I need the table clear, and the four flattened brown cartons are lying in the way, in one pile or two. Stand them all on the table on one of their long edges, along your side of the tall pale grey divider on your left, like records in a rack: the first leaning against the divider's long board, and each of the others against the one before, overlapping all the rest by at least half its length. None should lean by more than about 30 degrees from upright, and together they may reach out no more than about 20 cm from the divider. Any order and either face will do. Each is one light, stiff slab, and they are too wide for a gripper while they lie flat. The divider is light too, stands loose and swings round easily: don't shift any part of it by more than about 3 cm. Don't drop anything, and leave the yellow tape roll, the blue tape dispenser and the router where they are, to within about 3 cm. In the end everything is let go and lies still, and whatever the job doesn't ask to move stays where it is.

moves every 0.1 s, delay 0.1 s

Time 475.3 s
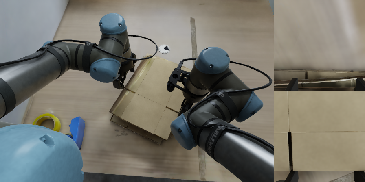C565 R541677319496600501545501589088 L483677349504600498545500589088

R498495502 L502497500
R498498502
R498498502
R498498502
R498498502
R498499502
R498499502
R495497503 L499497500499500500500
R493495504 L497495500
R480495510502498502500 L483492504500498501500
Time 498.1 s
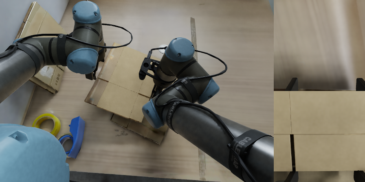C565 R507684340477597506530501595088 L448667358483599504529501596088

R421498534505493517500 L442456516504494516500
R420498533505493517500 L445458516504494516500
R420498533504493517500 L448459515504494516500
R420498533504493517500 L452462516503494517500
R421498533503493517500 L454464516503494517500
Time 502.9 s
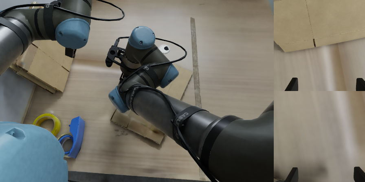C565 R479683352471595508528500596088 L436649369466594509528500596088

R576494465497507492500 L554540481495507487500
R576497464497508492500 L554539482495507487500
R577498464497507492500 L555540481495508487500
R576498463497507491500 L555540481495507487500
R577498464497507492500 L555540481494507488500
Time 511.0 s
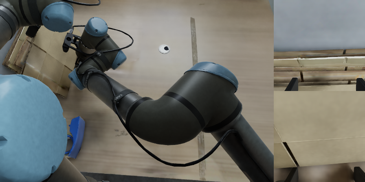C565 R417691380446584506511500599088 L395630382431572507511501599088

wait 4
R504499499 L503498500
R509497499500500499500 L506497500500500499500
R520492497500500498500 L512492499500500498500
R529486498500500498500 L517489498500500497500
R540482497500500498500 L522483498500500497500
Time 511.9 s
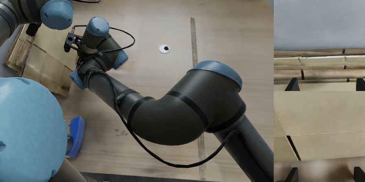C565 R420690379447585506511500599088 L397628382432573507511500599088

R545480497500500498500 L525481498500500497500
R549477496 L526477498
R549477496 L525475497
R546478496 L521476498
R541480496 L518478498
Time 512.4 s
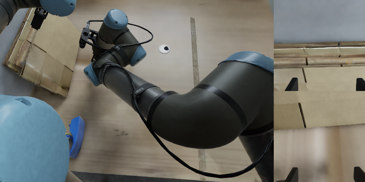C565 R441682377449586505511500599088 L407618381434575507511500599088

R529485497 L513485499
R520489499 L510489499
R510495500 L505495499
R505497500 L503498499
R502499500
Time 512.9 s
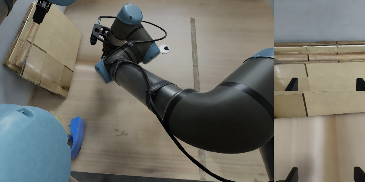C565 R451677376449586506511500599088 L412612380434575507511500599088

R501498500
R501498500
R501498500
hold
hold
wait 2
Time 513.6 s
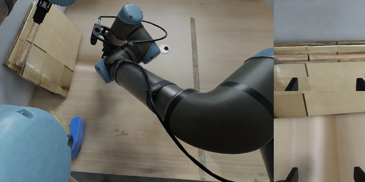C565 R451676376449586506511500599088 L412612380434575507511500599088

hold
hold
hold
hold
hold
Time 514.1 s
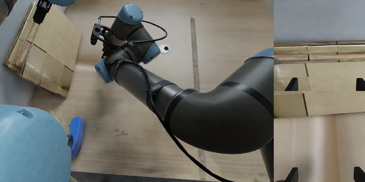C565 R451676376449586506511500599088 L412613380434575507511500599088

hold
hold
hold
hold
hold
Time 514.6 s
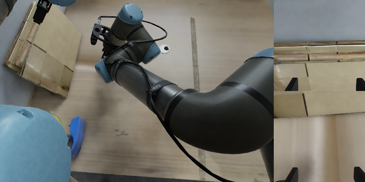C565 R451676376449586506511500599088 L412613380434575507511500599088

done
